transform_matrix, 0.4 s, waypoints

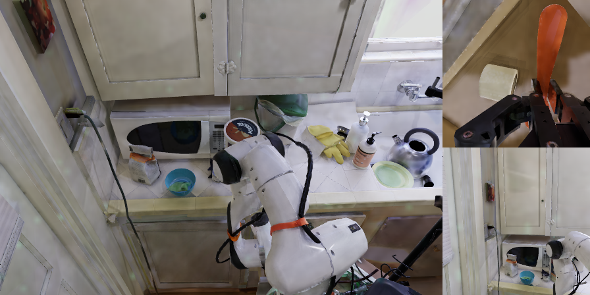R 173 -211 -273, -23 -23 -95, 97 -3 -23, 15. Camera -80 400 1077, 48 -49 -73, -71 -70 0
matrix: -0.026 0.973 -0.230 0.173 0.973 -0.028 -0.229 -0.211 -0.229 -0.230 -0.946 -0.273; gripper: 0.015

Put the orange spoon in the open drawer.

matrix: 0.008 0.973 -0.232 0.171 0.978 -0.055 -0.199 -0.221 -0.206 -0.226 -0.952 -0.315; gripper: 0.000
